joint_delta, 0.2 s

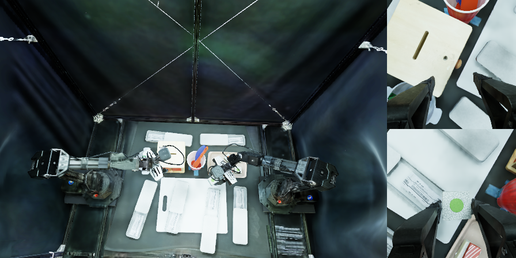R joints -27 -9 43 52 45 -95, 40 -117 122, -35 54 -77, 83 56 2, 38. L joints 8 -18 36 18 43 -33, 92 133 171, 26 -43 -86, -86 -51 -1, 52. Camera -212 -6 1234, 43 0 -90, 3 -100 2

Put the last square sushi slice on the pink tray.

R413503505494551444489 L500500500500500500501
